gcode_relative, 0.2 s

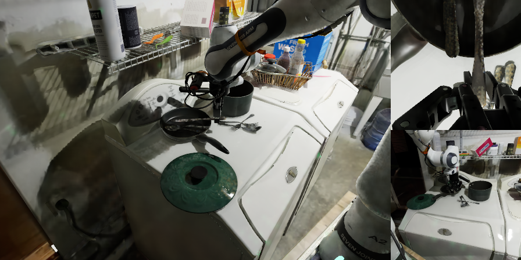R 563 -5 57, -1 -1 -100, 68 -73 0, 19. Camera 14 523 541, 65 -49 -58, -60 -80 1

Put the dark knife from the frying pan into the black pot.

G91 G1 X0.1 Y-0.3 Z42.4 A0.0 B0.0 C0.0 S0.4
